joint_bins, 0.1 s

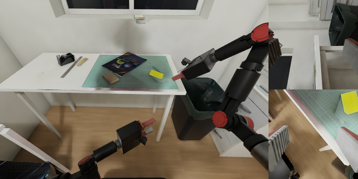R joints 165 -93 -74 -81 20 129 -38, 563 -212 166, 42 49 -77, 77 -64 1, 54. L joints -87 -85 161 -106 46 15 46, 388 -82 9, 50 -86 -1, 0 1 -100, 70. Torso joints 410. Base. Head 0 42. Camera 105 0 487, 74 -1 -67, 0 -100 1

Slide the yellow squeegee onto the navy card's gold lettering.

128 128 128 128 128 128 128 190 128 128 128 128 128 128 128 255 128 131 126 128 128 128
